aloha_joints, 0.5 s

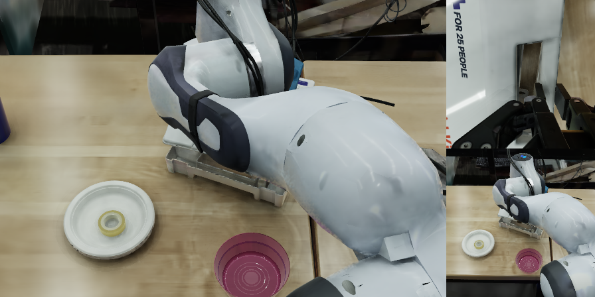R joints 3 6 -6 -107 1 115 -55, 593 -32 103, 2 1 -100, -78 63 -1, 18. Camera -16 208 900, 60 -23 -77, -37 -93 -1
[0.047, 0.102, -0.111, -1.874, 0.026, 2.005, -0.965, 0.21]

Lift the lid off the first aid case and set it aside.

[0.048, 0.104, -0.110, -1.783, 0.014, 1.895, -0.959, 0.00]
